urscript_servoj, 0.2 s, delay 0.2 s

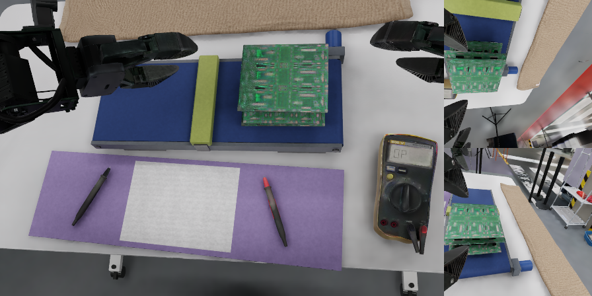R joints -36 -68 26 -76 -121 68 2, 494 -317 230, 44 70 -56, -2 -62 -79, 69. L joints -32 30 -31 -104 126 37 49, 495 -35 227, 41 -72 -56, -1 -62 79, 69. Camera 156 -200 752, 34 18 -92, 7 -98 -17
servoj([-0.6220, -1.1926, 0.4505, -1.3292, -2.1173, 1.1859, 0.0284]) # right
rq_move(73) # right
servoj([-0.5669, 0.5248, -0.5468, -1.8166, 2.2066, 0.6497, 0.8537]) # left
rq_move(71) # left

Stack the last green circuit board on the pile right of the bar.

halt
